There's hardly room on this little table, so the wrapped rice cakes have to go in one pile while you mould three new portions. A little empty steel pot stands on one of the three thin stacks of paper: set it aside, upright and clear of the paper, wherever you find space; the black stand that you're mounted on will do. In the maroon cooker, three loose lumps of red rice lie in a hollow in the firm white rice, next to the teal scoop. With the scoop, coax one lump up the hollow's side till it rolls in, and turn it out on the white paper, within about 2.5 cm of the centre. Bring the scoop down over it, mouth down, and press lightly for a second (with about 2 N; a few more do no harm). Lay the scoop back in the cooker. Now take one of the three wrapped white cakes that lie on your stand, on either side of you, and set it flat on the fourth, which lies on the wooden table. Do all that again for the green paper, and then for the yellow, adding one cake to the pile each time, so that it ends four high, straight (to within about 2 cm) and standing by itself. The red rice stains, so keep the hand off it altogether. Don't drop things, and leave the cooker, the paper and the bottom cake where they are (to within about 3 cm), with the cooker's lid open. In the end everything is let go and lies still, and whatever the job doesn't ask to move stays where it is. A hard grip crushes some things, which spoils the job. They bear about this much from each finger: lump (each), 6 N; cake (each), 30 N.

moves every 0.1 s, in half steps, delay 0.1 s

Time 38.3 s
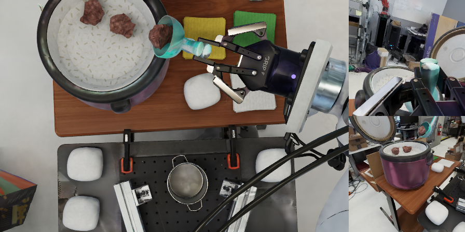C586 R516661288404506527525471592025e528580197

R583506479508494503490
R595506477508494503490
R576504480508494503490
R580504479508494503490
R583504479508492503490
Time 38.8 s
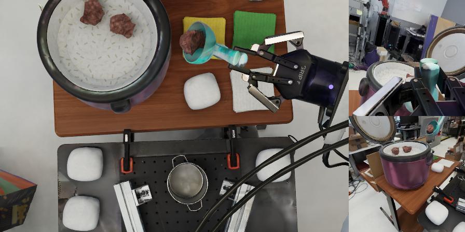C586 R529661285404505527524468592025e532582202

R593504475508492503490
R576506480507494505490
R582506477507494505490
R583506476508492503490
R596506472508492503490
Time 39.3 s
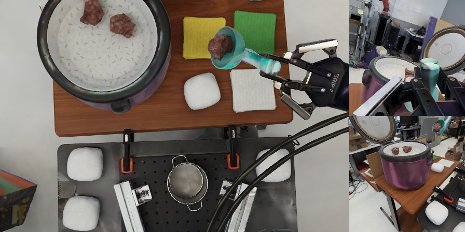C586 R543661282404504527524465591025e537586207

R578506479508492503490
R582506475507492505490
R584508473508492503490
R595508471508492503490
R576508474507492505490
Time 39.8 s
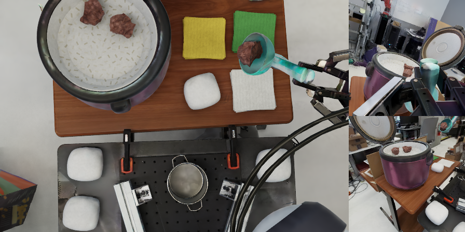C586 R557661279404504526523462590025e543592211

R578520473510492505490
R578532473511490503490
R584540470514490504490
R578560470514488504490
R570576470517488504490
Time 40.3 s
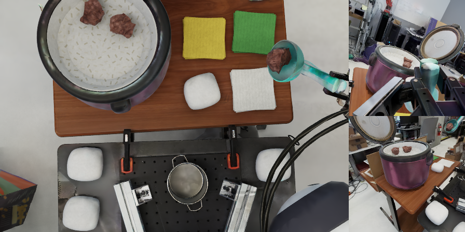C586 R571665276404505526522458588025e552600216

R558586472517488504490
R540594475518488502490
R527598476518488502490
R518596478518488502490
R512598481518488502490
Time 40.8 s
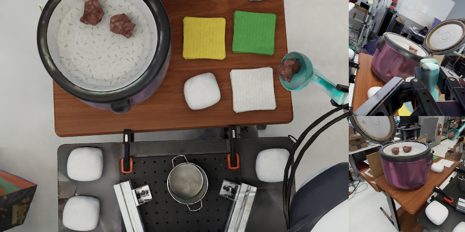C586 R578682273403505523518451585025e560611220

R512600484518490502490
R512600484517492501490
R514604482518494500490
R514604482518494500490
R514600482518494500490
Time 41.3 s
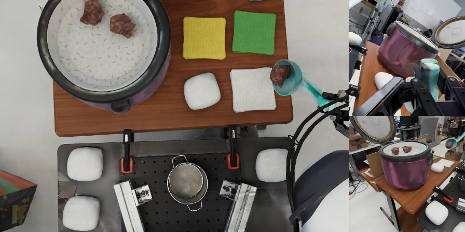C586 R578699272402506520513443581025e564622224

R511600482518494500490
R510598481519494497490
R495578480519494483490
R484558479519494470490
R471532480519494459490
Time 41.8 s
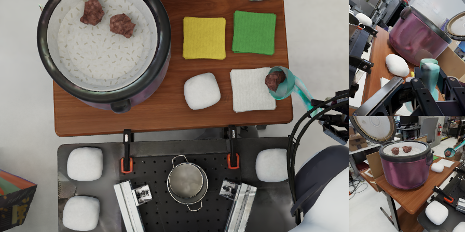C586 R579716270403514519506436576025e565627226

R456512481518496454490
R442498477518498451490
R435494473518500451490
R437498466524496455490
R441506462529492458490
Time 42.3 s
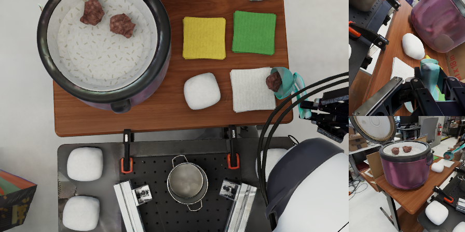C586 R574720270411543517480431570025e553614227

R451514458532484463490
R458518457536478468490
R467522457537474469490
R471522459537472469490
R474524462536470471490
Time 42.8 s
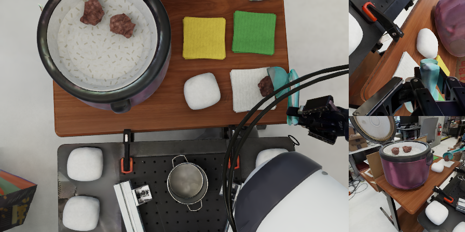C586 R570723266421559517455426551025e542601222

R475524463536470471490
R481524466536468471490
R486526467535466474490
R492526470535462476490
R496526471535460479490
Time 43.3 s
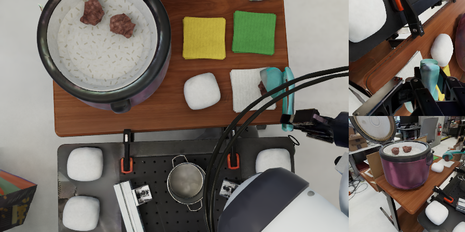C586 R569727263430570516434429524025e538596219

R500526476536458481490
R501526480538458482490
R502526485536458483490
R505526488536458483490
R506524489536458483490
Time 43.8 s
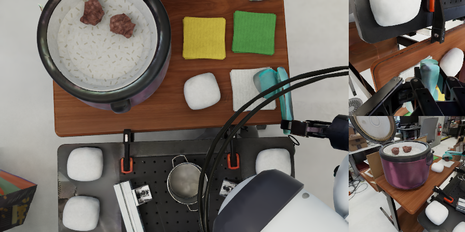C586 R571732262437576514423437491025e537595219

R508524490536458483490
R509524492536458483490
R510524493536458483490
R511522498536458483490
R511520501536458483490
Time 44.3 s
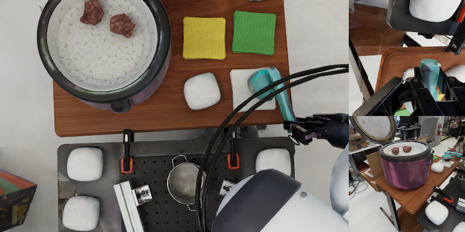C586 R575737263443581514422453459025e537596219

R511518503538458485490
R511518506538458485490
R511516509539460484490
R511514512539460484490
R504510507529472490490
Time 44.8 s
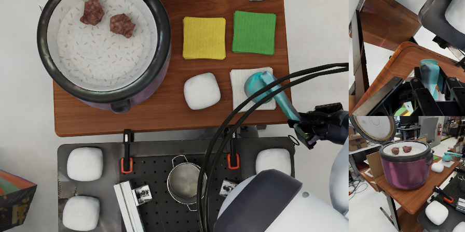C586 R579739266450585517432474432025e538596219

R501508507527474492490
R501508507527474492490
R501506507527474492490
R501506507527474492490
R501504507527474492490
